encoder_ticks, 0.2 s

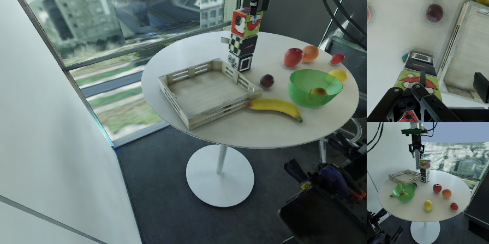R joints 2 18 0 -91 2 109 -14, 648 28 260, -3 2 -100, -28 96 3, 66. Camera 162 535 449, 63 -26 -73, -45 -89 -7
2068,2254,2048,1008,2072,3287,1888,66

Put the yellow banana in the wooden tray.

2073,2147,2057,830,2053,3375,1835,66
